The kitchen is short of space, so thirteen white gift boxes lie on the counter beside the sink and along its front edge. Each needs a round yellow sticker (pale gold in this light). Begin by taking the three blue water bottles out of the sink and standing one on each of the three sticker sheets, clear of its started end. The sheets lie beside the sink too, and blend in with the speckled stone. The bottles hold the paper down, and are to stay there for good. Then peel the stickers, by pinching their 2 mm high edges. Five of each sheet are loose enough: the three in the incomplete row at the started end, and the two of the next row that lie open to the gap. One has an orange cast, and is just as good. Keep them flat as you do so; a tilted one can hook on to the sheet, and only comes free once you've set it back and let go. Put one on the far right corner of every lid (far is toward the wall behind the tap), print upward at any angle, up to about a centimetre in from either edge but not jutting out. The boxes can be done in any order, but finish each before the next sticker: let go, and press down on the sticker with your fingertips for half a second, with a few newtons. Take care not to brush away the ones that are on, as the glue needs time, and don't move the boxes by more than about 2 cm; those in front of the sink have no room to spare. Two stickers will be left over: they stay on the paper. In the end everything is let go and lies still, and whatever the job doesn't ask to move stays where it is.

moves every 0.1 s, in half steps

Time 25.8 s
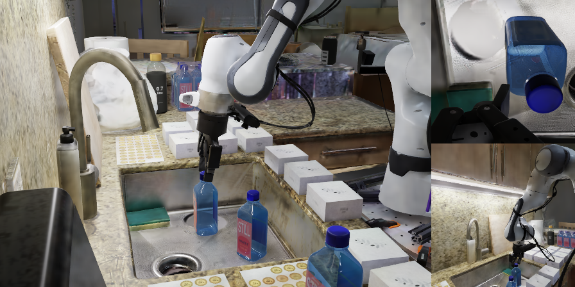C518 R493614522487599497523500403057e584471513

R504502502
hold
hold
hold
R502498498500500500460
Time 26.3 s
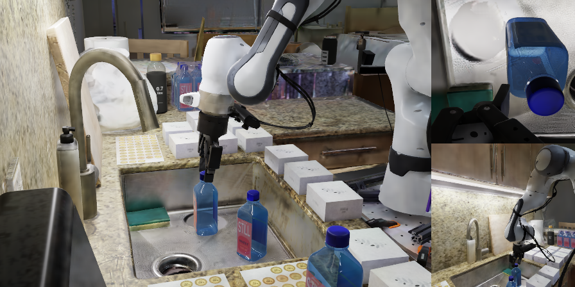C518 R493614522487599497523500403056e584471513

R502498498500500500460
R502496498500500500460
R502496500500500500465
R502496500500500500476
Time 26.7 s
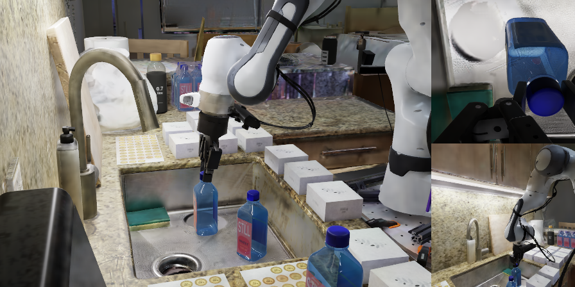C518 R493614522487599497523500403030e584471513

R502496500500500500480
R502480500500500500480
R502464500500500500480
R502422500
R502382500
R500338500
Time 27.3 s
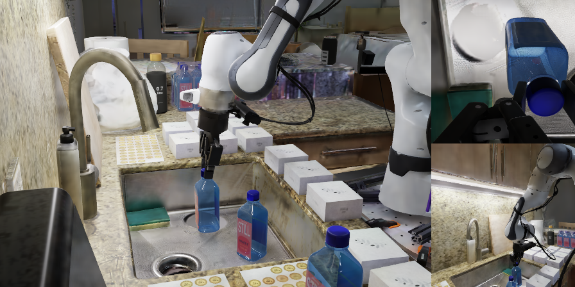C518 R494610522488599497524500403030e588469514

R496306498
R494294499
R496294500
R496316502
